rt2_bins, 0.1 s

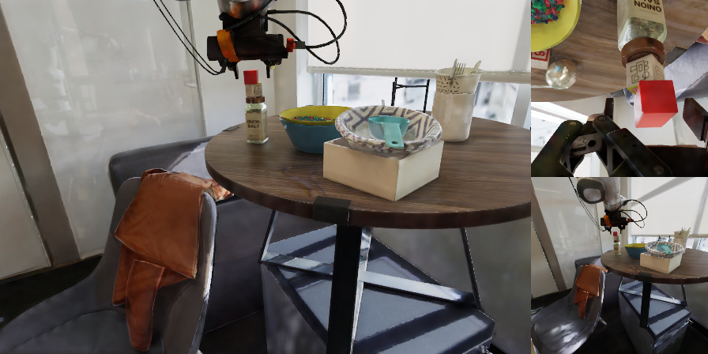R 665 -146 157, 58 39 -71, -55 83 1, 68. Camera 70 -618 209, 74 56 -37, 59 -81 -5

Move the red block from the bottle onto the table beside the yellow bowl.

0 128 128 128 129 127 128 174
